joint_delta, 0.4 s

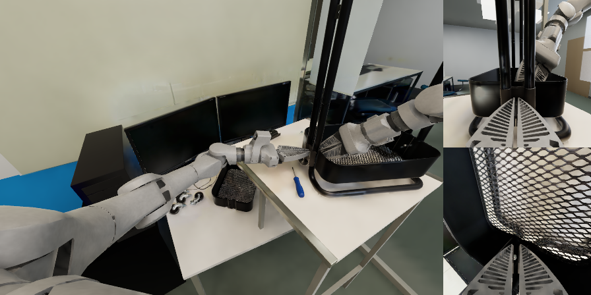R joints 73 -48 -159 -84 -137 -27 -24, 644 -178 99, 35 57 -74, -83 -19 -53, 10. L joints 6 22 55 -52 -45 -14 -54, 641 -131 105, 22 -97 -7, -98 -22 0, 3. Base. Head 13 36. Camera 46 35 548, 79 22 -58, 20 -98 -9

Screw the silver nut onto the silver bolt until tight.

R503406520416360532621501 L500500500500500500500501 B500500500 E500500
